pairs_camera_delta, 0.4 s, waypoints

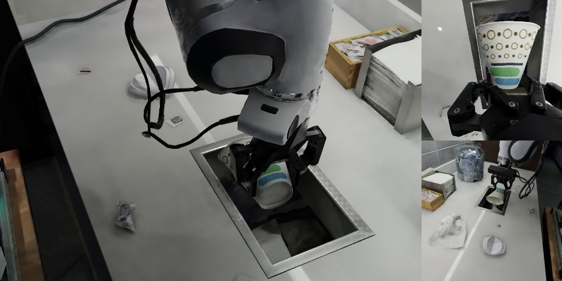R 96 70 817, -1 72 70, 95 -20 23, 67. Camera 653, 0 -73 -68

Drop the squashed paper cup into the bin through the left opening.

position x=+17 y=+17 z=-5 rotation rx=-1.2 ry=+0.0 rz=-1.0 grip=-1
